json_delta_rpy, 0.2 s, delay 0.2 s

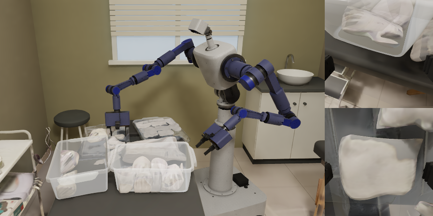R 647 -49 47, 2 14 -99, 96 -27 -2, 82. L 308 435 126, 81 2 -58, 2 -100 -1, 82. Camera 976 1681 863, -32 -88 -34, -94 34 0

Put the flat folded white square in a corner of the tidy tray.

{"right": {"position": {"x": -0.1, "y": 0.1, "z": -3.4}}}
